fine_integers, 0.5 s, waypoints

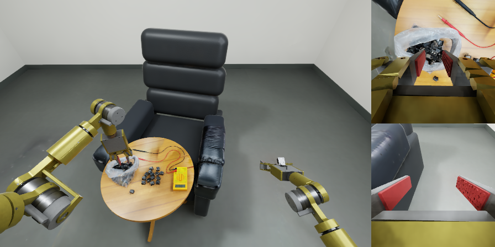R 571 -430 56, 75 -3 -66, -2 -100 1, 83. L 556 311 93, 1 0 -100, 30 -96 0, 35. Base. Camera 61 0 839, 71 0 -70, 0 -100 0
57082,-43021,5561,28430,-251,12866,8300,55561,31125,9251,-31040,-4700,-201,3463,0,0,0

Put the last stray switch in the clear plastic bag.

57083,-43014,5570,28442,-235,12841,8300,42940,26326,7308,-31335,2388,-36,3672,4,0,5
